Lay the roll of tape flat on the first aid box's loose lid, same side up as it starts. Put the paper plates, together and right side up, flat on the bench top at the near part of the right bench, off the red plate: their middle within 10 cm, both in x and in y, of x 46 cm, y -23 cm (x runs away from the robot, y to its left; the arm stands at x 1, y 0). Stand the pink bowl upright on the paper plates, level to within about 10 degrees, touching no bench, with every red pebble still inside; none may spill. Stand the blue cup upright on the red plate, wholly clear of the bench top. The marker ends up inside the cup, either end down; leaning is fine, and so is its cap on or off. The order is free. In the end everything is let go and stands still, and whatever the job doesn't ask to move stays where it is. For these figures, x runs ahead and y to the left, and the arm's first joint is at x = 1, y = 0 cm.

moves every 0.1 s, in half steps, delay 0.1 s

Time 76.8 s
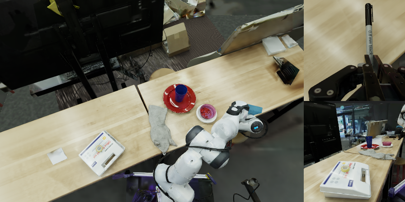C564 R669841389517583553595500468010e569732306

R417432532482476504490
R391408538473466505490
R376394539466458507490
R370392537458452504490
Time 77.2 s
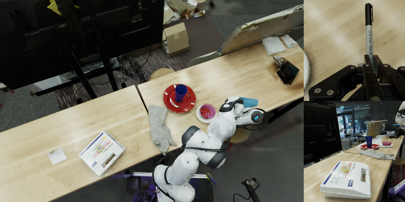C564 R656831395507590542599500485010e563729304

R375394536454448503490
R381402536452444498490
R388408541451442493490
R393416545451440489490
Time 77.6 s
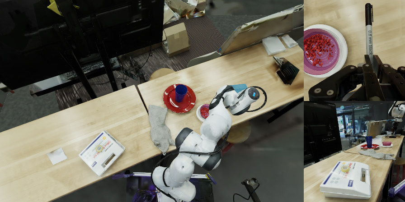C564 R636816400497598518599500513010e556726303

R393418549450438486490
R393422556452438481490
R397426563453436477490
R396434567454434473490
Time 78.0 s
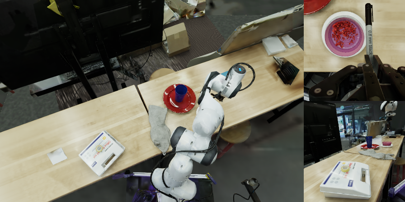C564 R620803403503600495592499539010e552726306

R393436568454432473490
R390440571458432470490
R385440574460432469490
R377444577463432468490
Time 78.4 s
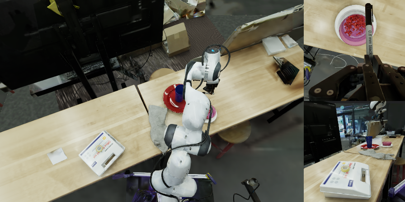C564 R601791411527593474574497568010e545730315

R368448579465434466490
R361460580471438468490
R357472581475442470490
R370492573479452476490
